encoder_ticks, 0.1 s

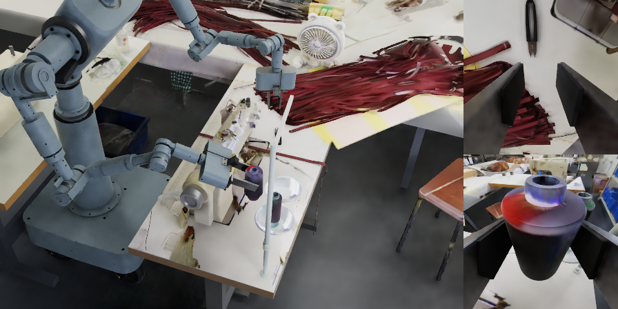R joints 153 -85 -94 -97 19 55 -12, 652 -214 300, 87 26 -41, 28 -96 -1, 59. L joints -154 -83 114 -91 -17 109 40, 534 375 130, 0 -1 -100, -91 -42 0, 36. Camera 1050 -1428 1620, -26 68 -69, 93 36 0
3783,1076,982,945,2267,2670,1915,59,298,1104,3345,1017,1859,3289,2502,36

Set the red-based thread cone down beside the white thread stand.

3741,1165,1019,913,2387,2668,1877,54,298,1104,3345,1017,1859,3289,2502,36
